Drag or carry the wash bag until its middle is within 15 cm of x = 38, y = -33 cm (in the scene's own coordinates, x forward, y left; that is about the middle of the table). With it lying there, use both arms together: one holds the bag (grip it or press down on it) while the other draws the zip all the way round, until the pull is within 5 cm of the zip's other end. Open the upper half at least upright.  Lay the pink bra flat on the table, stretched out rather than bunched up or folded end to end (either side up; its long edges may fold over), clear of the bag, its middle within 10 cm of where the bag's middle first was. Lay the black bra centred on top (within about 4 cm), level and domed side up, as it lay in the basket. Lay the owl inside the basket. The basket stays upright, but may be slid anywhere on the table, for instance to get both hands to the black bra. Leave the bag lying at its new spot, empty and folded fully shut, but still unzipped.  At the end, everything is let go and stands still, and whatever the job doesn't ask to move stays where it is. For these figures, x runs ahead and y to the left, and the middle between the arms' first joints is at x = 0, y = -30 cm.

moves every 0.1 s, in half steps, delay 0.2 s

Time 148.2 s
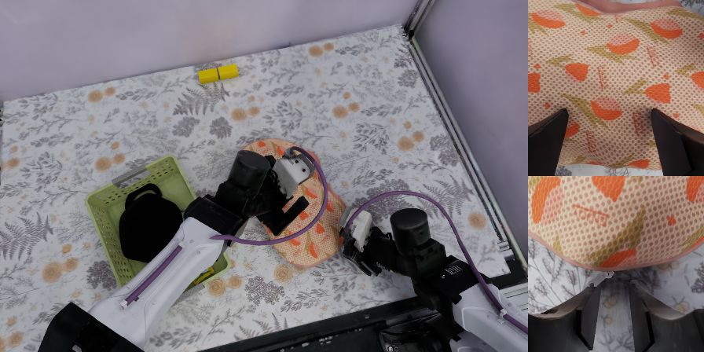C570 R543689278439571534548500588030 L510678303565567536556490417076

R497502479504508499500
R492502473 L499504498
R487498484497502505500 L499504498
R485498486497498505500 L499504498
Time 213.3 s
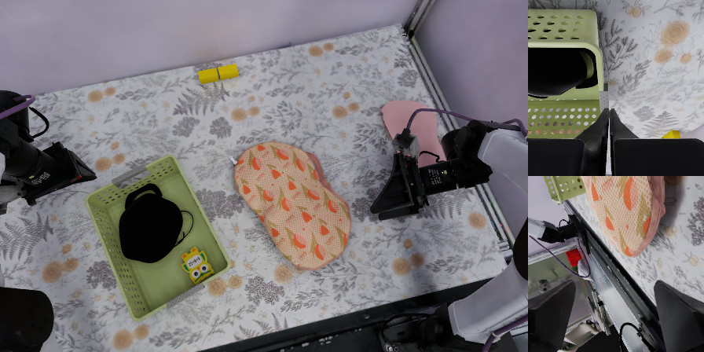C570 R555667294413548489548588504077 L411662308500600502448498585000

L503506497
L503504497
L502504499
L502502499
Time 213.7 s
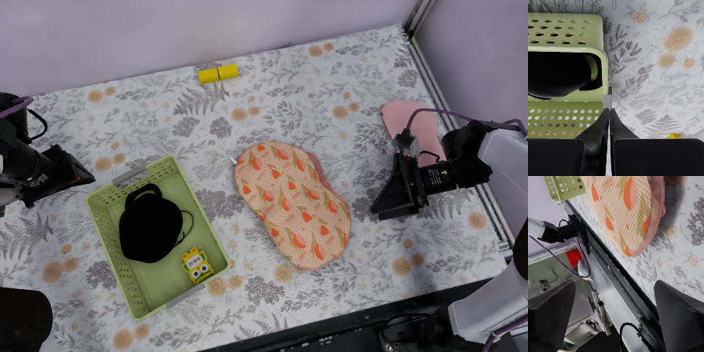C570 R555667294413548489548588504077 L411662307500600500448500585000

hold
hold
hold
hold
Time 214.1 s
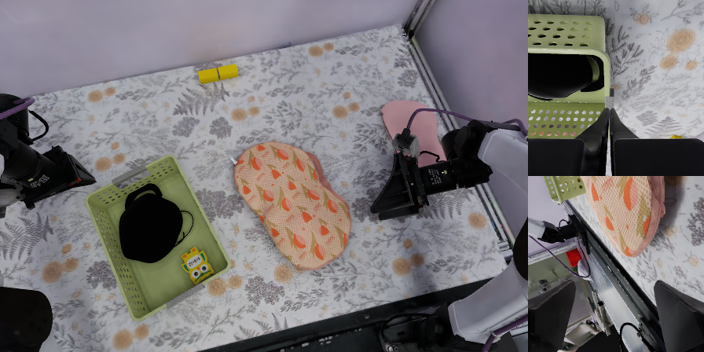C570 R555667294413548489548588505077 L411663307501600499448501585000

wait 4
R484480496500500500460 L501498502500500500540
R470456495500500500460 L501498502500500500540
R441446489504506493460 L500498502500500500540
R415438485510512486462 L500498502500500500510
R382454478514518477467 L500498502502500500506
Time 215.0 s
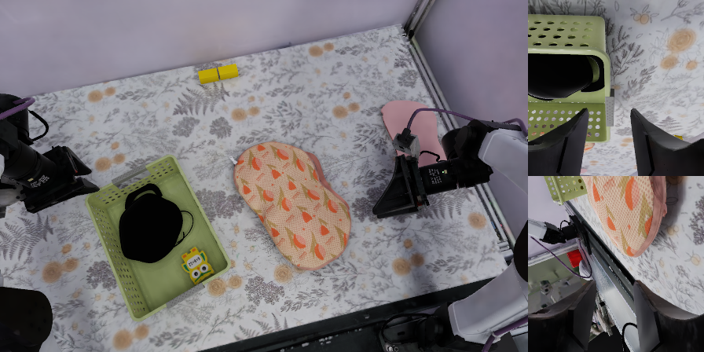C570 R554665294413549490549587504036 L411663307501600499448501585040

R365476478514528470485
R356500488513536466500
R356512505514544462500
R357512519518550461500
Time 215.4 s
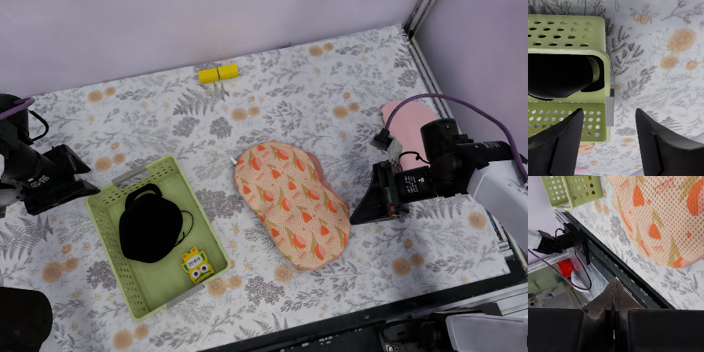C570 R536657287419559496558581511000 L411663307501600499448501585047

R357510527523554460500
R359508528526558461500
R357498534532558463500
R356492540536558464500
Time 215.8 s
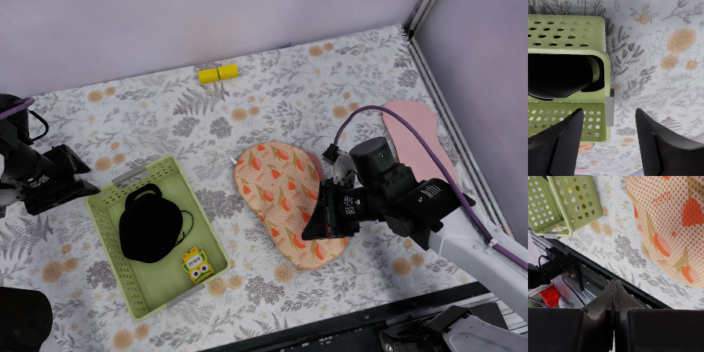C570 R514659280433574506574566511000 L411663307501600499448501585047

R358494538536558464500
R373498529534556465500
R389502521532554465500
R407508516527546468500
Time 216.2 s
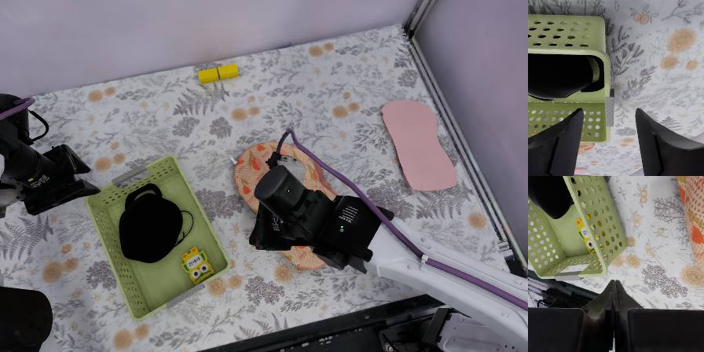C570 R488658279450583525586550507000 L411663307501600499448501585047

R417510510524540471500
R419516502519530480500
R417520495516524486500
R411522486513518491500
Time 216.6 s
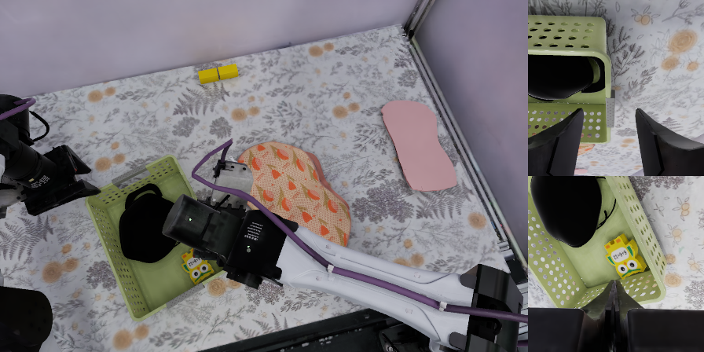C570 R469658279465585539592538499000 L411663307501600499448501585047

R405522482510514492500
R418530481510512494500
R437540482508512492500
R473558485505512489500
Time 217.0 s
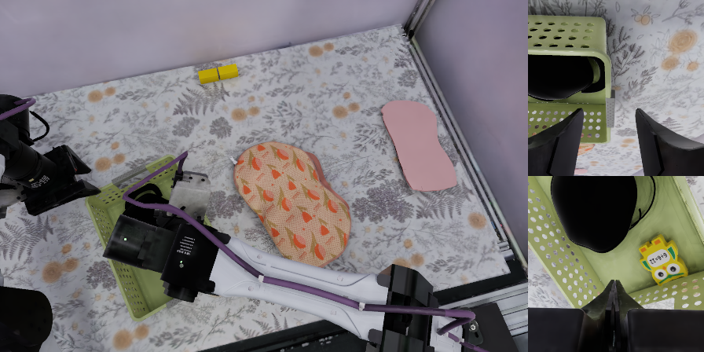C570 R452660276469585542593536495000 L411663307501600499448501585047

R490568489501510488500
R508576494499510487500 L500512502
R508578494499508489500 L501530504
R509586490496506491500 L501544504
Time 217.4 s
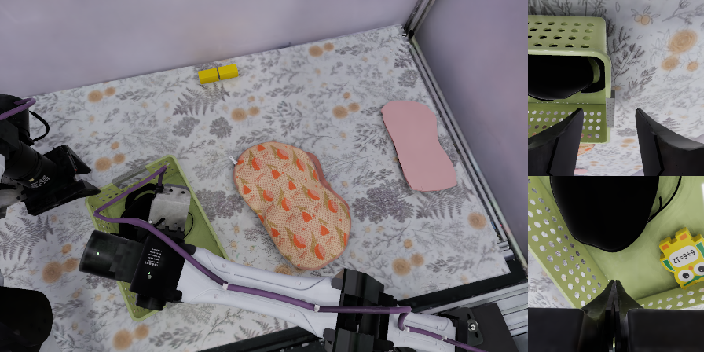C570 R445667273473587540594533493000 L411663307501600499448501585047

R505592489494504492500 L499548510502502500500
R496580491497504497500 L499546512
R491566494 L498540516506502501500
R489556495 L499542512
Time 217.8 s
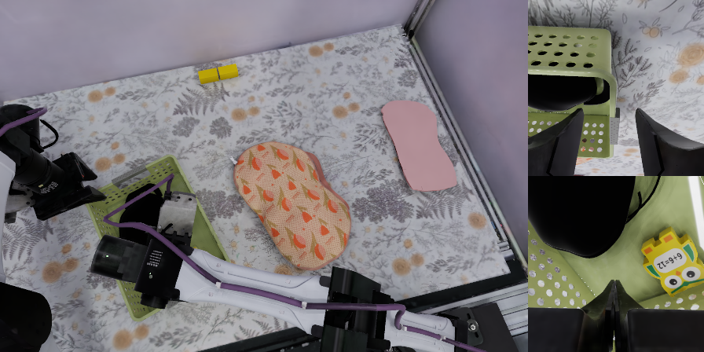C570 R448677271479591537596526491000 L412670305501600497448504585047

R488552497503504503500 L499540512
R488548499505504505500 L497528512
R488548499505504503500 L497512512
R492544500505504503500 L499502512
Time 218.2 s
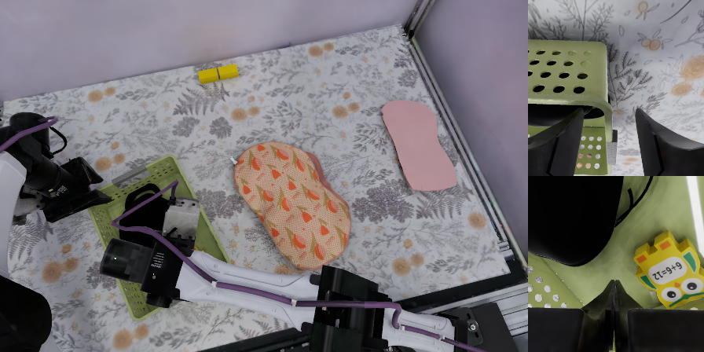C570 R449683270480591535596525491000 L411677306501600497448503586047

R490530499505504503500 L500500508
R492524500505504503500 L501500504
R494520500505504503500
R496520501506504501500
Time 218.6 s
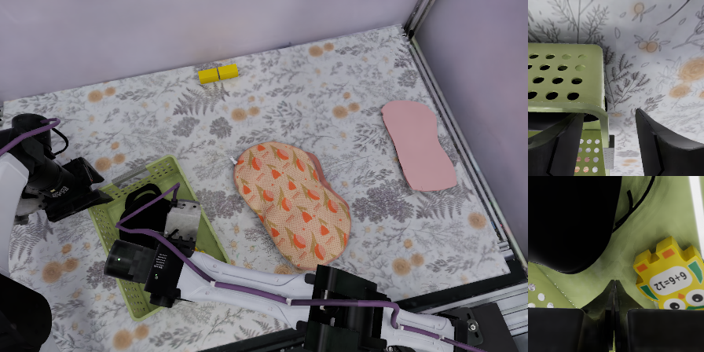C570 R448687270479591535596526491000 L411678307501600499448501586047

R496520499506504501500
R496514501506504501500
R496510501506504501500
R498508501
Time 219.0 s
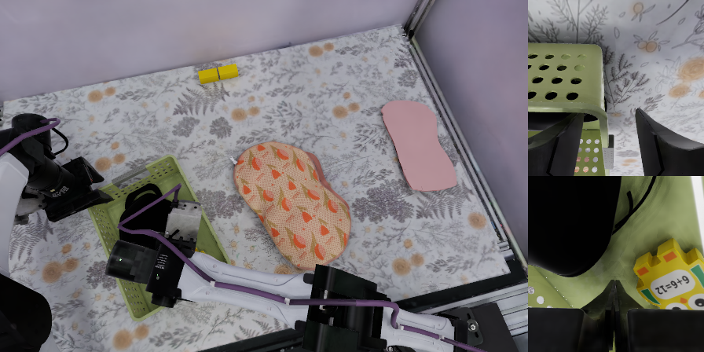C570 R448688270479591535596527490000 L411678307501600499448501586047

R501504502
R503504503
R505502505
R503500503
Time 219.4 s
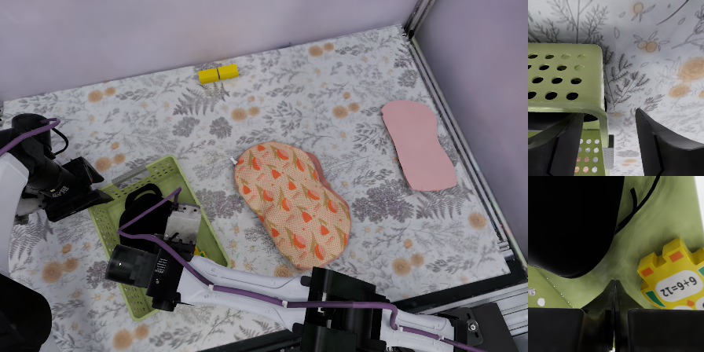C570 R447689270478590537595528489000 L411678307501600499448501586047

hold
hold
hold
R502500509502498500500 L500500502500500500460
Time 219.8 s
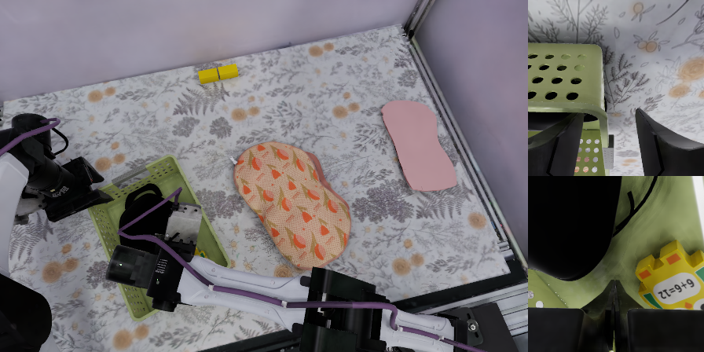C570 R447689270479590538595528489000 L411678307501600499448501586047

R504500517507498504500 L500500502500500500460
R504500526509500504500 L500500502500500500465
R505500528511498505500 L499500506502500500493
R499500537512498503500 L499500506502498500495
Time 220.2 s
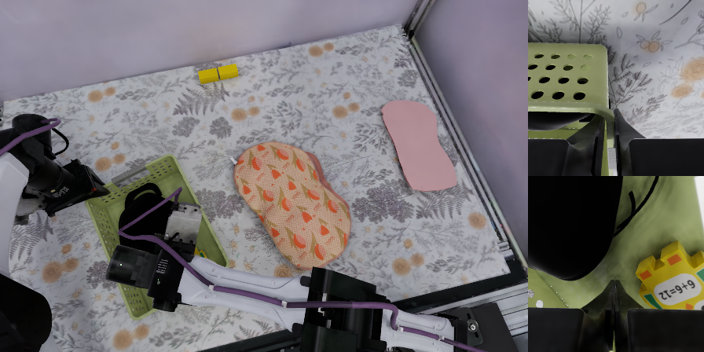C570 R447689271477589539595529489000 L411678306501600498449502586007

R495502544512498501500 L499500506502496500495
R491502551510500501500 L499500506502496500495
R486502556510500501500 L499500506
R481504559510500502500 L499500506
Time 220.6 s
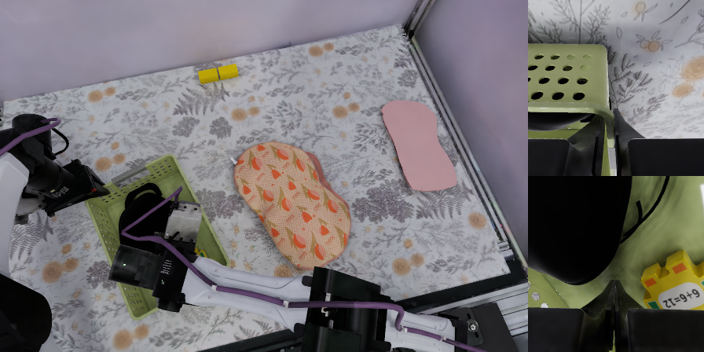C570 R446689273474587543594532491000 L412678306501600498450502587006

R481504559510500502500 L497500505
R484500554509500504500 L499500506
R486496548511502505500 L499500506
R490484541514506510500 L499500506
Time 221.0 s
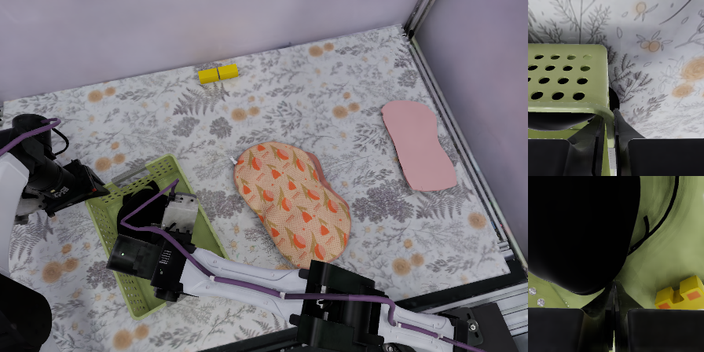C570 R443689278473585546594534492000 L412678306501600498450502586006

R492472533517510515500 L499500506
R492460533519516523500 L499500504
R489448534523520531500
R487438536524524537500
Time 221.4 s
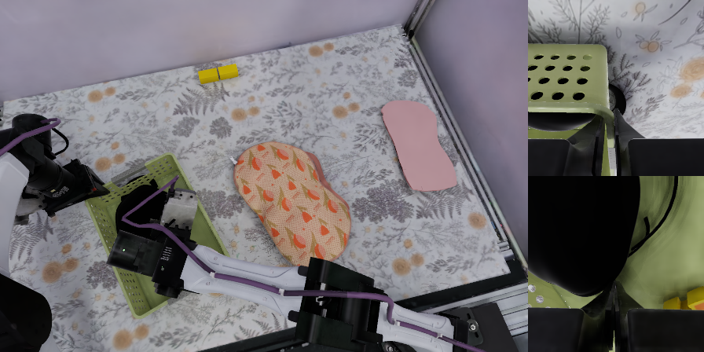C570 R442689280471582549593537492000 L411678306501600498449502586006

R484428537523526541500
R481418541524528545500
R477408542523528549500
R473400543523528555500
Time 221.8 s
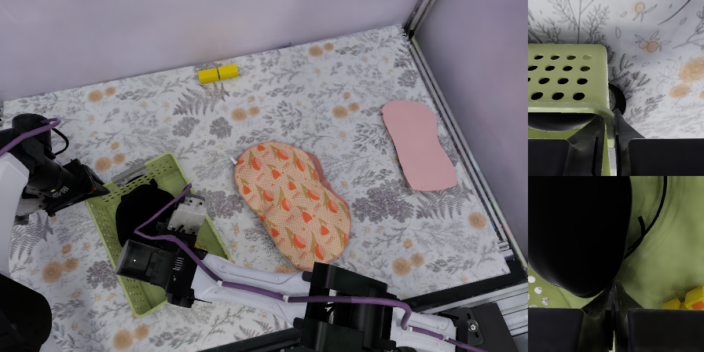C570 R443689281467576557588547489000 L411678307501600499448502585006

R468392544522530561500
R464384544522530568500
R461376546521530571500
R458370545521528573500
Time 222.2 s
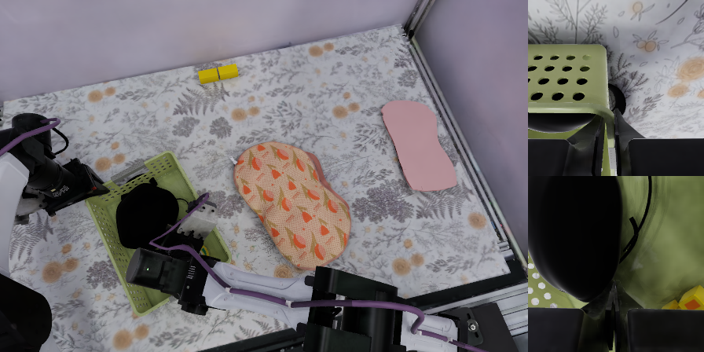C570 R444688283464567565580558484000 L411678307501600499448501585007

R456362542520526575500
R455360540520524577500
R460364537518520577500
R462372534515518572500
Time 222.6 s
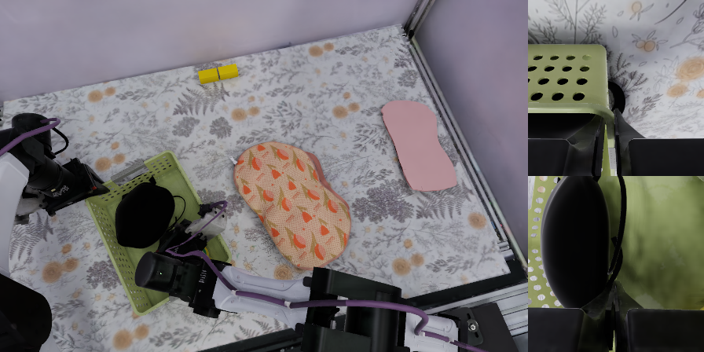C570 R442685287460554574564574480000 L411678307501600499447501585007

R467380531513516569500
R471392526511512561500
R478408523509510552500
R483426516507506537500
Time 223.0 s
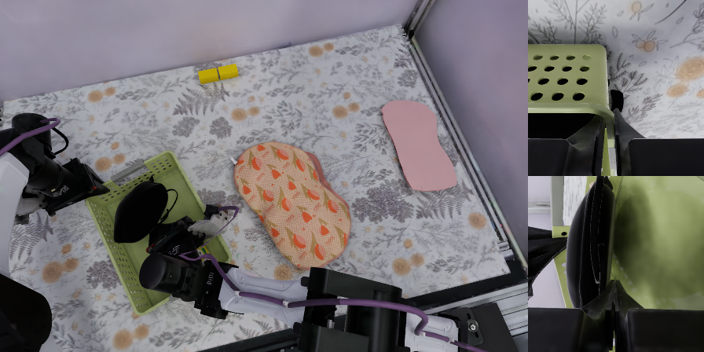C570 R438677291454539580541589480000 L411678307501600500447501585007

R487440511506504526500
R490456508504502517500
R492462506502502515500
R492466506503500513500
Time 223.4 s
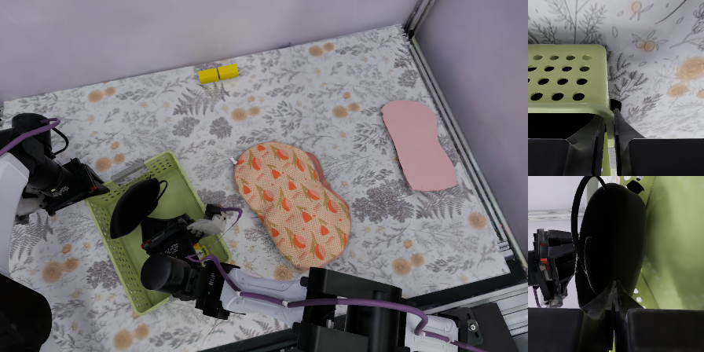C570 R437671292452530582528594482000 L411678307501600500448501585007

R492468506503500511500
R493470504501500511500
R495476503502500507500
R497482503
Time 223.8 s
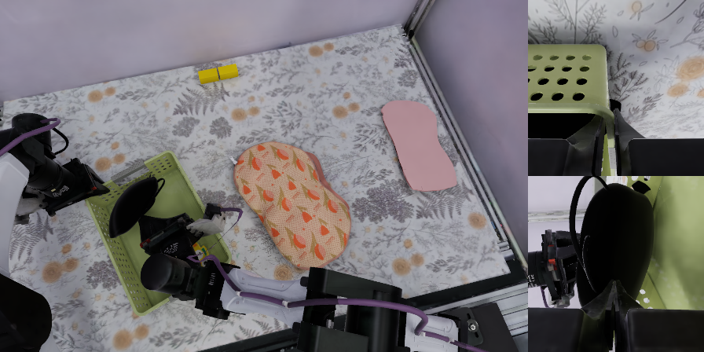C570 R436669293451528583525595482000 L411678307501600500448501585007

R498484501
R500486502
R500488502
R500490502
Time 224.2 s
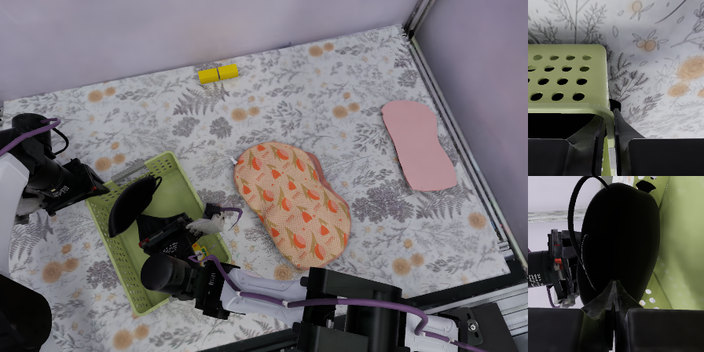C570 R436668293451527583523596483000 L411678307501600500448501586007

R500490502
R500490502
R500490502
R500490502
R500490502
R500490502
R500490502
R500492502
R500494502
hold
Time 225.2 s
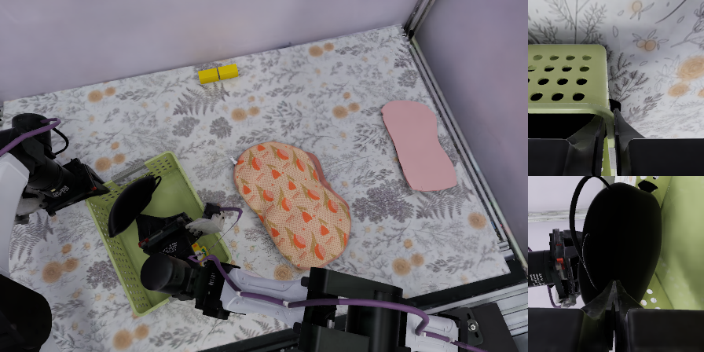C570 R436667293451526583523596483000 L411678307501600500448501586007

hold
hold
R498492501500500500540
R495484503500500500540
R493476502502500500540
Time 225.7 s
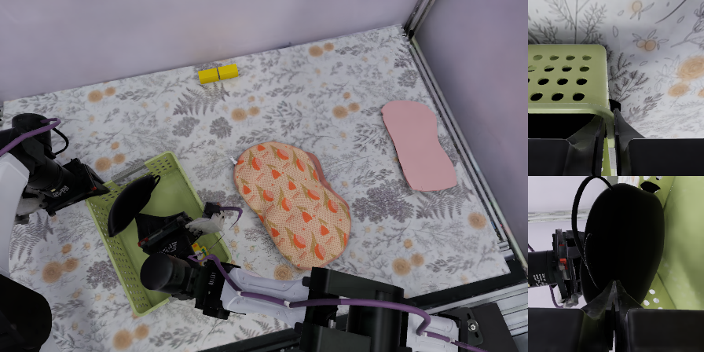C570 R436666293451526583522596483003 L411678307501600500448501586007

R493472502502498500522
R495476503502498500518
R497480503502500499509
R495486505
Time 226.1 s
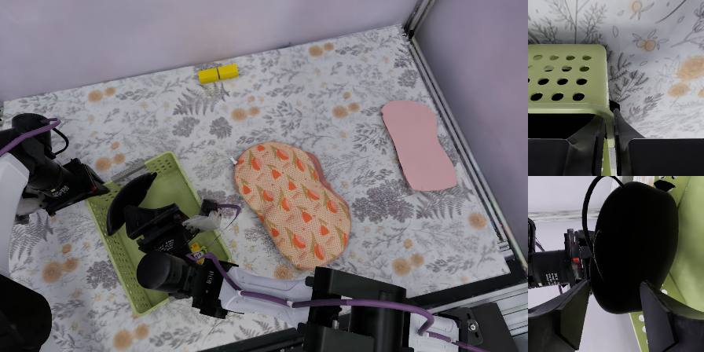C570 R435662294450524583520597484055 L411678307501600500448501586007

R493488504
R493494504494498492500
R494504507486498488500
R493514511479498484500
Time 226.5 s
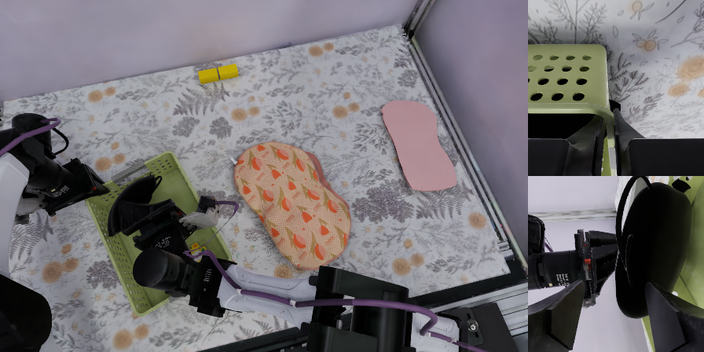C570 R434659295450523584519597485060 L411678307501600500448501586007

R493520511473498483500
R492530508468496481500
R493542502466496479500
R494554499467494477500
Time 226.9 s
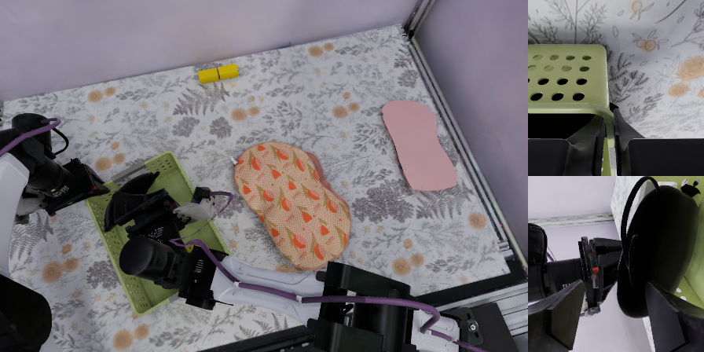C570 R432656298453529583523595479060 L411678307501600500448501586007

R497568495467494477500
R500582492469494476500
R501594490473496477500
R501602488477496478500
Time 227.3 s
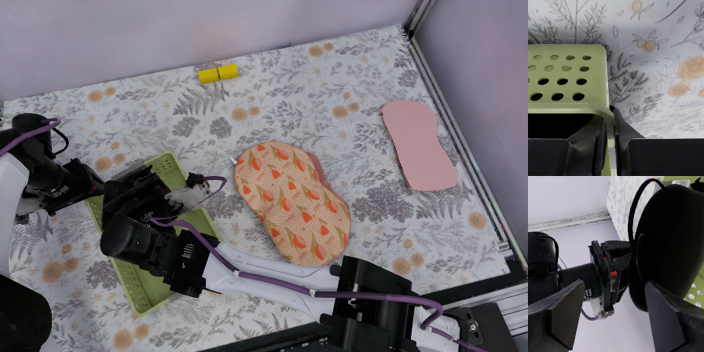C570 R431650301453539579525592470060 L411678307501600500448501586007

R502606486481496479500
R500602485484496481500
R499596487486496482500
R497590489487496484500
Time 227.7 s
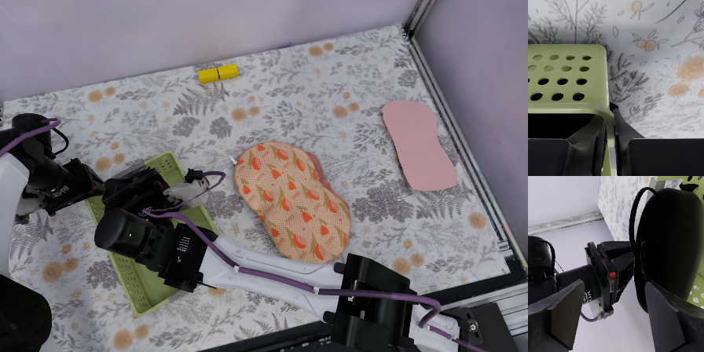C570 R431651301454544577528589465060 L411678307501600500448501586007

R499582489489496485500
R500556492494498490500
R501516496
R498490500
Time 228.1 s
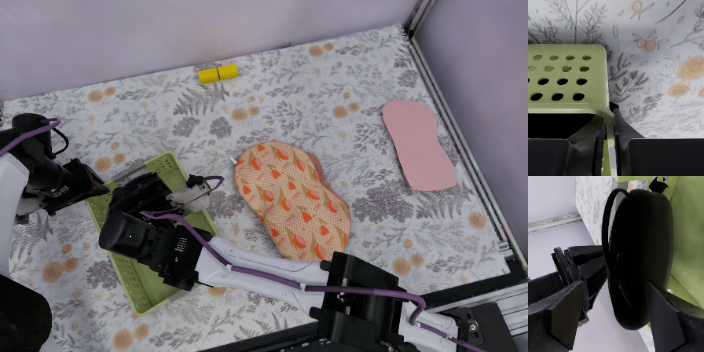C570 R431662300457552574535585461060 L411678307501600500448501586007

R498486500
R498486500
R498486500
R498486500
R498486500
R498488500
R500488500
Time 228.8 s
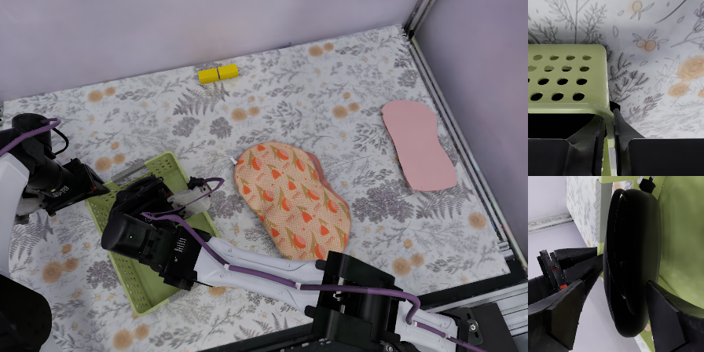C570 R431664299457553573536584460060 L411678307501600500448501586007

R500490502
R501490502
R502492500
R502492500
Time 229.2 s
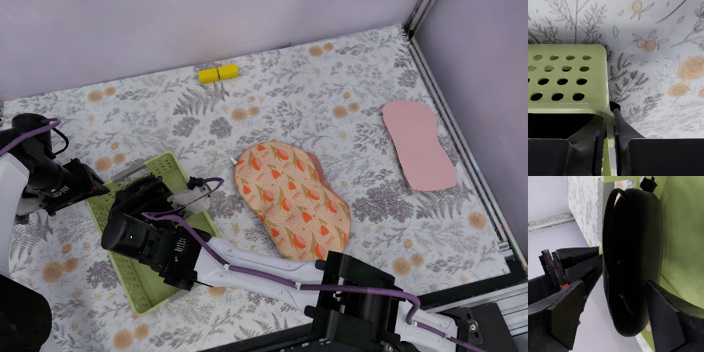C570 R431664300457553573536585460060 L411678307501600500448501586007

R504494499500500500460
R506498500500500500460
R507500498500500500460
R501498494501500502473
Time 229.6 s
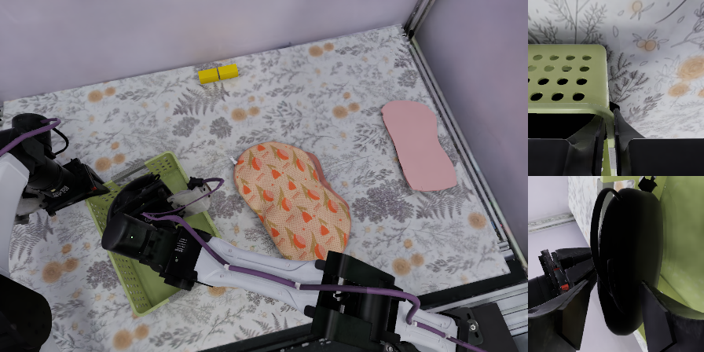C570 R431664300457553574536585460038 L411678307501600500448501586007

R499500496501500504475
R499502496501500504476
R498500500501500504477
R496500499499500504477
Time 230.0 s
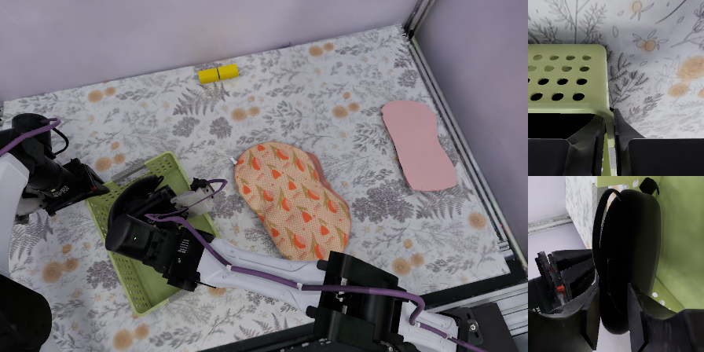C570 R433665299458553574536584460024 L411678307501600500448501586007

R499478496
R501458490
R504428484
R507398479
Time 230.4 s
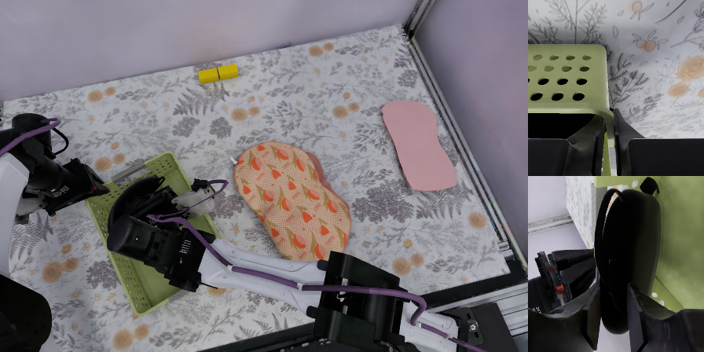C570 R433665299458553574536584461023 L411678307501600500448501586007

R508372475501500504479
R508354475502500507481
R526366478503502505481
R546388483500502500481
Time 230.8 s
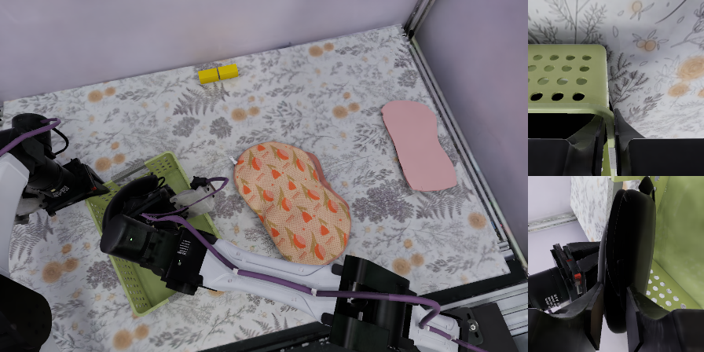C570 R434655297457553573536584460020 L411678307501600500448501586007

R587426499501510496490
R618452514501516494490
R653486531502522492490
R669496549503526497490
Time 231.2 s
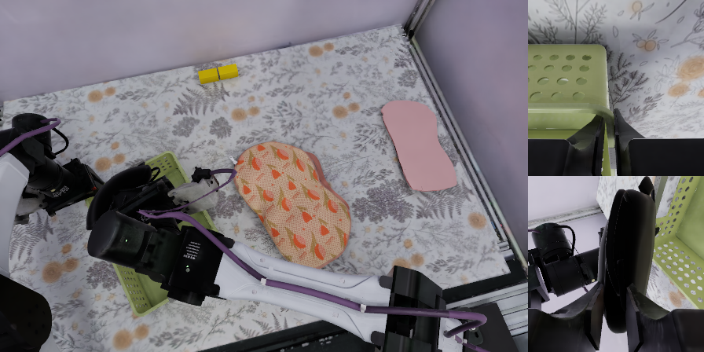C570 R440638294456550574533586461020 L411678307501600500448501586007

R675498565506530501490
R672494569509530506490
R664488562510528509490
R659488557511526507490
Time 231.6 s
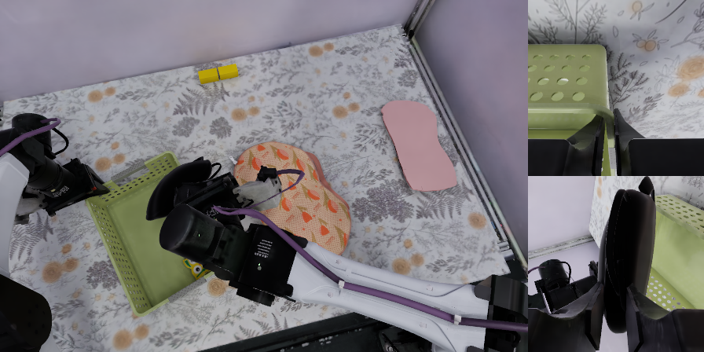C570 R468638299467552579532585458020 L411678307501600500448501586007

R659490557509526504490
R659494557510524502490
R661500558508524500490
R660506553506520500490
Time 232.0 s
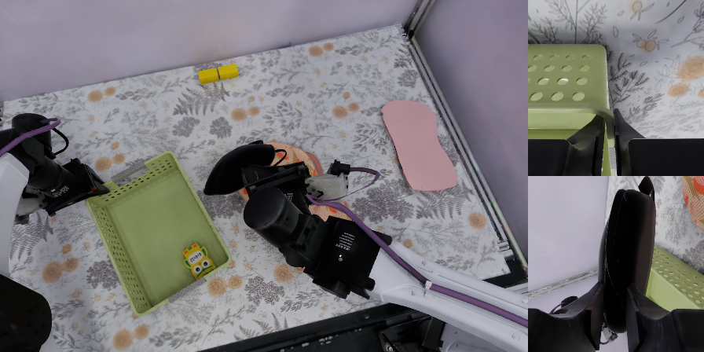C570 R496637307477547585522588457020 L411678307501600500448501586007

R655508550504518499490
R649512546502514499490
R643512545502512499490
R641514546500508498490
